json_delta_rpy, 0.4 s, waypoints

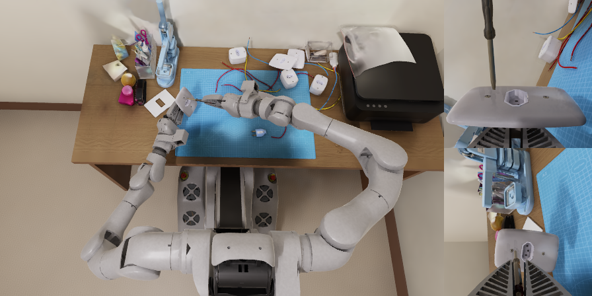R 565 102 189, 38 76 -52, -11 -52 -84, 12. L 611 213 96, 96 -28 -6, -18 -43 -89, 12. Camera -15 55 1252, 34 -1 -94, 1 -100 2

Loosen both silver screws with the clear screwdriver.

{"right": {"position": {"x": -1.0, "y": 2.1, "z": 1.0}, "rotation": {"roll": -2.8, "pitch": -5.6, "yaw": 3.3}, "grip": 0.00}, "left": {"position": {"x": -0.3, "y": -0.9, "z": -0.5}, "rotation": {"roll": -0.1, "pitch": 0.0, "yaw": 0.0}, "grip": 0.00}}
